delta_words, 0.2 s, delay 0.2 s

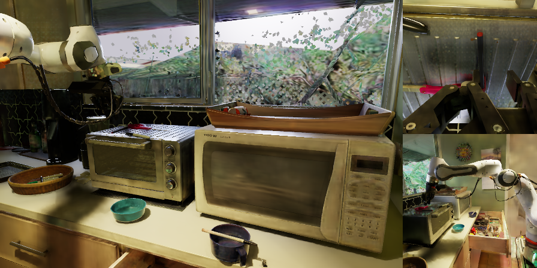R -361 118 1021, 10 93 36, -94 -2 33, 37. Camera 438, 0 19 98, 100 1 0

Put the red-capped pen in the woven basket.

R right 4 up 1 away 5 tipright 1 close 1
